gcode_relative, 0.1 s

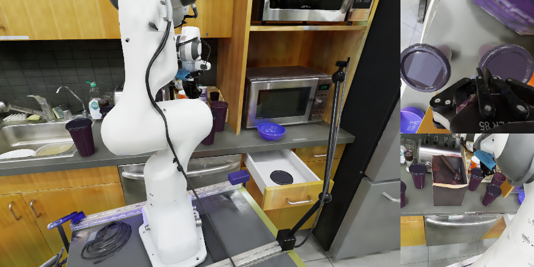R 519 -253 327, 0 -1 -100, 95 32 0, 10. Camera -459 74 710, 82 -31 -48, -35 -94 0

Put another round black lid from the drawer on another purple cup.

G91 G1 X-0.1 Y-0.1 Z-1.0 A0.0 B0.0 C0.0 S0.1
